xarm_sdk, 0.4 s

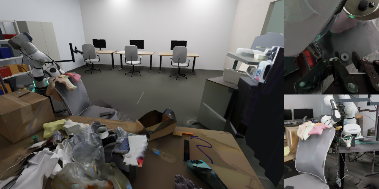R 176 225 161, -49 23 -84, 42 91 1, 30. Camera 2252 -27 867, -73 55 -41, 60 80 0
arm.set_servo_cartesian([176.0, 225.3, 161.3, 179.5, -33.1, 155.5])
arm.set_gripper_position(308)

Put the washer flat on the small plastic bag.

arm.set_servo_cartesian([171.9, 230.1, 154.5, 179.4, -33.8, 154.7])
arm.set_gripper_position(309)
